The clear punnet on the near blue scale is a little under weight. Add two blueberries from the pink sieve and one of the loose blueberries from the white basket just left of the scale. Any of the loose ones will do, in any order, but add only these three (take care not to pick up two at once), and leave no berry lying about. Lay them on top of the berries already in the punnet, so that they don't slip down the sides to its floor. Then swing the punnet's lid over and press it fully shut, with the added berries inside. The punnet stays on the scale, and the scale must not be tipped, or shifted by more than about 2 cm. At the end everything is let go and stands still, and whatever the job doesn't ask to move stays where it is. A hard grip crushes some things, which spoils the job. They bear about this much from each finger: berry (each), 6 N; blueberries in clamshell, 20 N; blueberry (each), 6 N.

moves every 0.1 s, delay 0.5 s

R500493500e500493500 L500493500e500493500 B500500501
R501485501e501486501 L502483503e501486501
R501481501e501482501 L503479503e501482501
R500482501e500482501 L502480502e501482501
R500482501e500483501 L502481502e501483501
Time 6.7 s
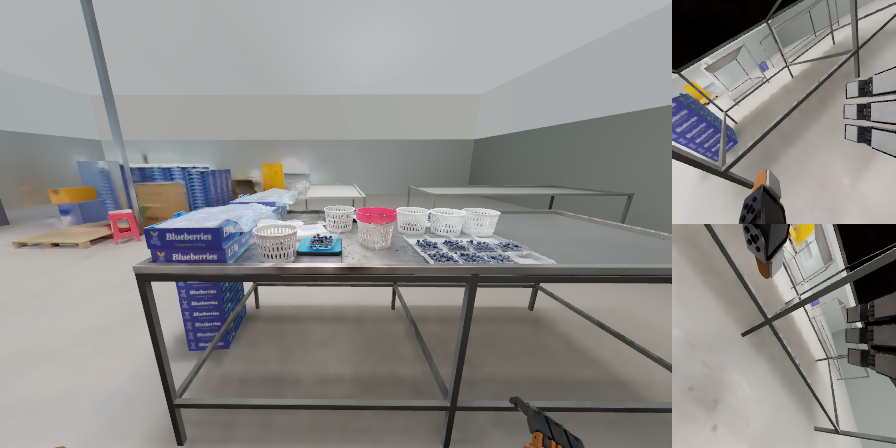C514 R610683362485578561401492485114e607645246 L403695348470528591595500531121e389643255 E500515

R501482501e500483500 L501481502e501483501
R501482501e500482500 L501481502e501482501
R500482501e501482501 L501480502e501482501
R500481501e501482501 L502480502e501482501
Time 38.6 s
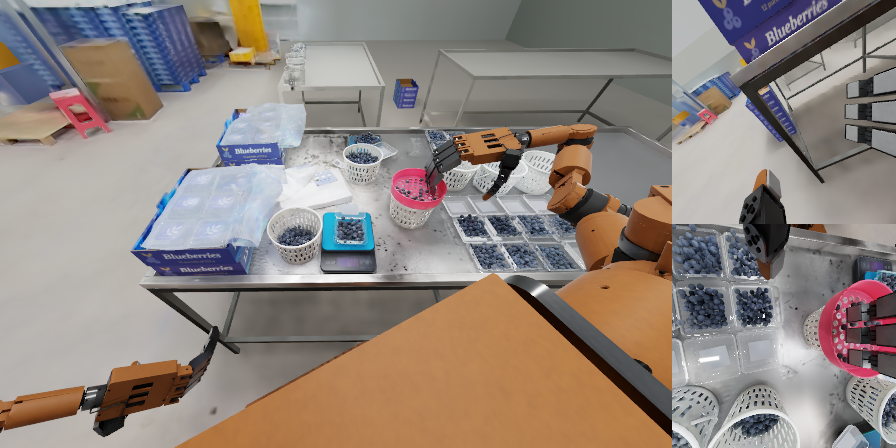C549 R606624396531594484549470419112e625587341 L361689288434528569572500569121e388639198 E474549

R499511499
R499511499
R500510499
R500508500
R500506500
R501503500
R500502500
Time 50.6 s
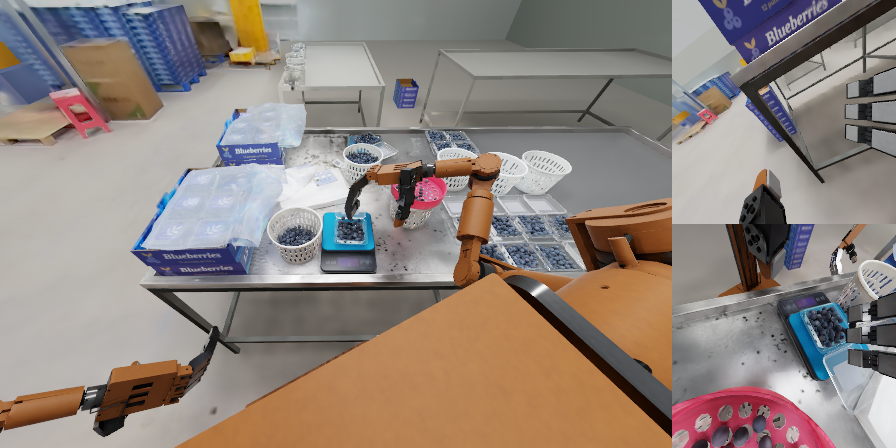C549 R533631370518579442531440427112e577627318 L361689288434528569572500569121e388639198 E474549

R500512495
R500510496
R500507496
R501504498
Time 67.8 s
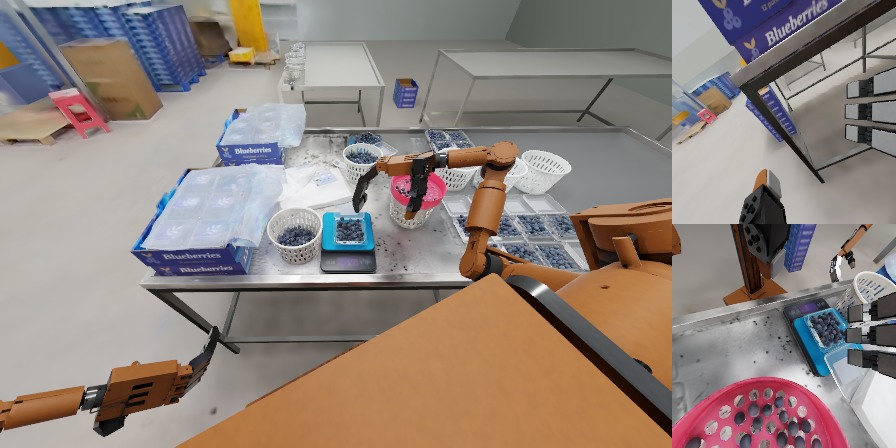C549 R539622370518579442532439427112e581624323 L361689288434528569572500569121e388639198 E474549

R486503528496522488495
R485503529496523487495
R484503531497524487495
R483503533497523488494
R483504535497523488496
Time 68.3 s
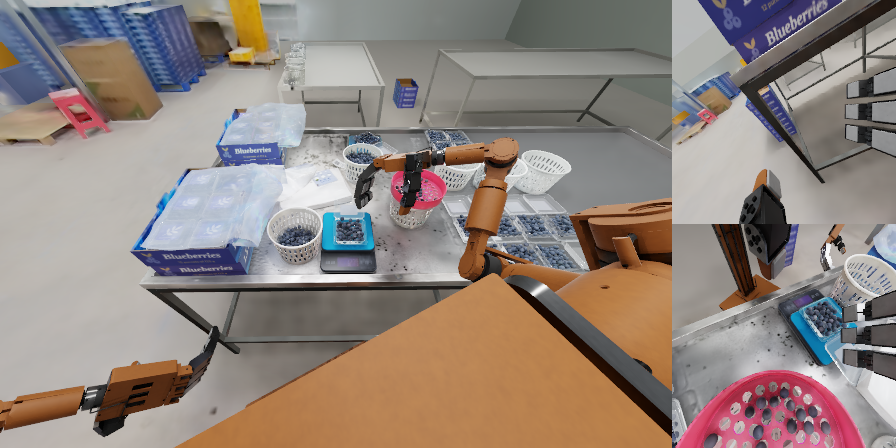C549 R536622375514576436513435425106e580624323 L361689288434528569572500569121e388639198 E474549

R482504536497523488494
R482504537496523487495
R481505538496523487494
R482511539497523488496e475475517
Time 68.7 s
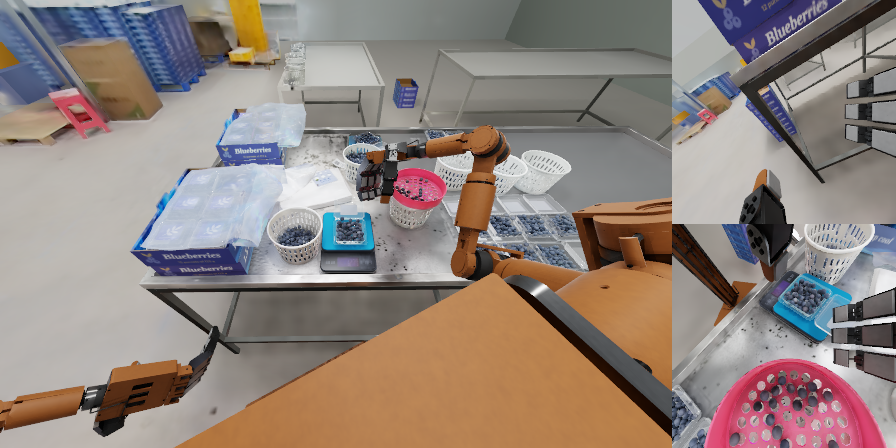C549 R529623388503569428475431432095e575622325 L361689288434528569572500569121e388639198 E474549

R483517539497522488494e476473516
R490530525498513492500
R496541510499505496500
R498541498
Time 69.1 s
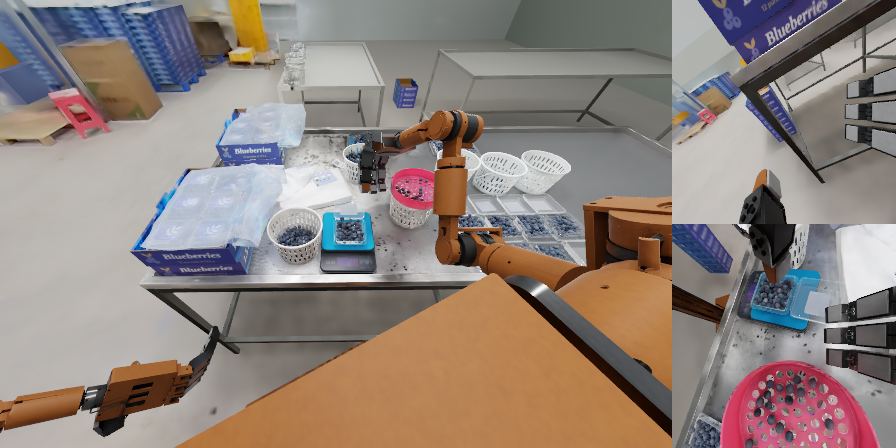C549 R521626404489565425442435452083e565616331 L361689288434528569572500569121e388639198 E474549

R498538491
R497522485
R497507480
R498502488
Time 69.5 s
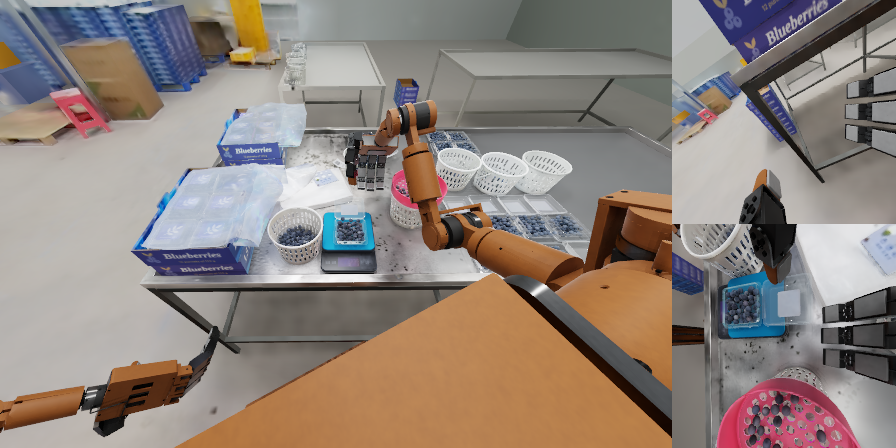C549 R515635418478565427424442471077e557609335 L361689288434528569572500569121e388639198 E474549

R499500498
hold
hold
hold
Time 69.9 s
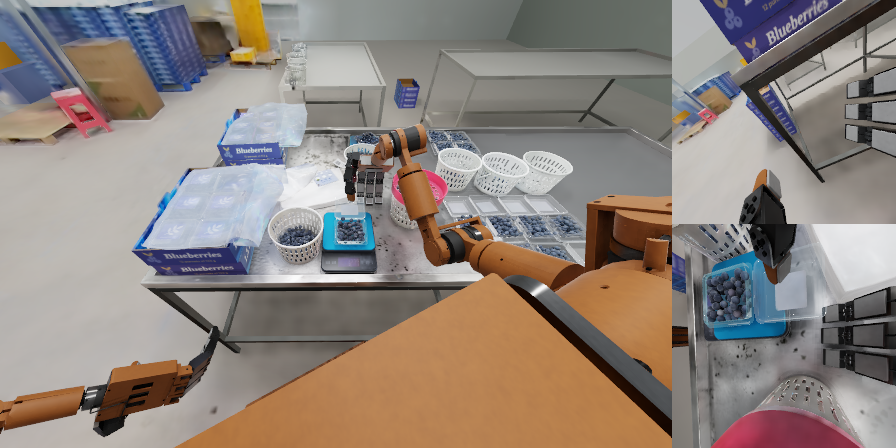C549 R514648413478564427423442473077e558615329 L361689288434528569572500569121e388639198 E474549

R501493496
R502487492
R503476495500497500500
R503466500500493500500
R503459496500488500500
R503456489500484500500
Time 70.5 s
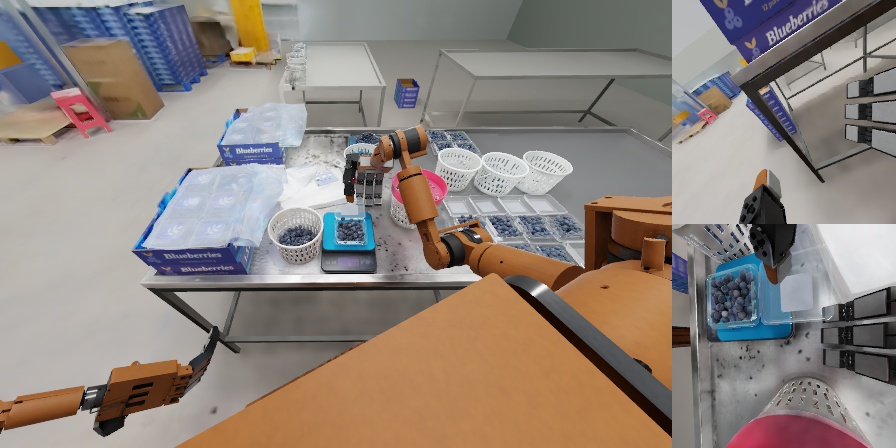C549 R513648411478565427423442472077e558616328 L361689288434528569572500569121e388639198 E474549

R497461480500487501500
R492464473500491501500
R487472468500496501500
R483479465
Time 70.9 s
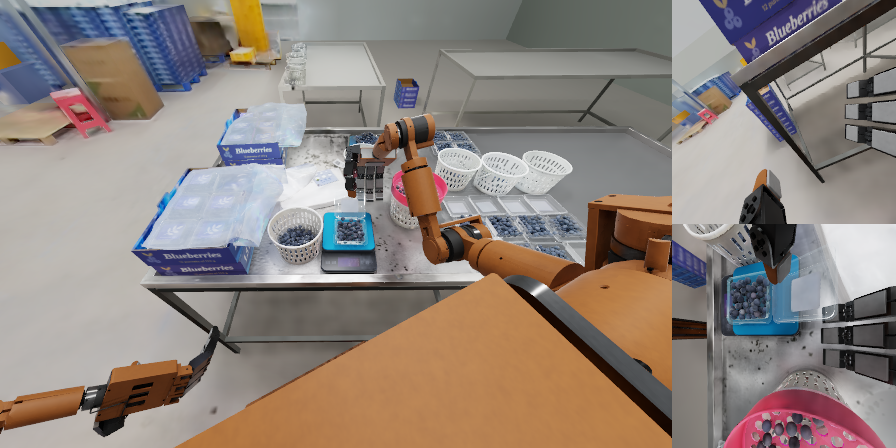C549 R514637408485564425425443466077e557613331 L361689288434528569572500569121e388639198 E474549

R483487462500503500500
R483494461500507499500
R485502462500511499500
R488508463500514500500
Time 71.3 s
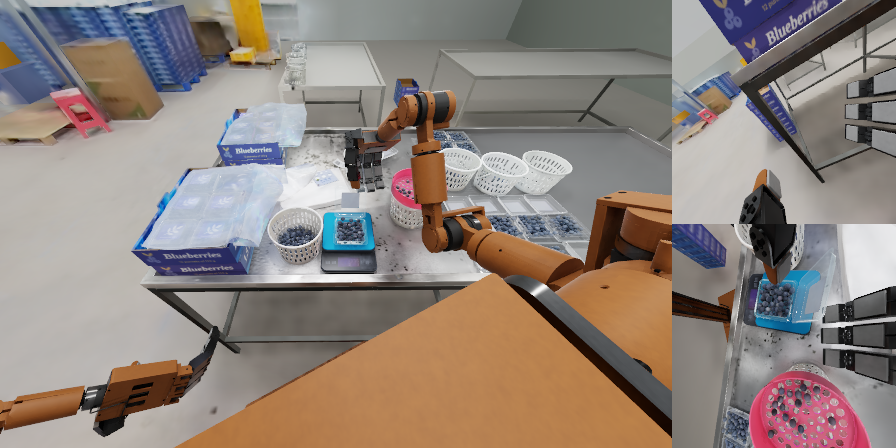C549 R513621399497564424432443454077e555609334 L361689288434528569572500569121e388639198 E474549

R487509462500509500500
R484508461500504499500
R484511464
R486513469
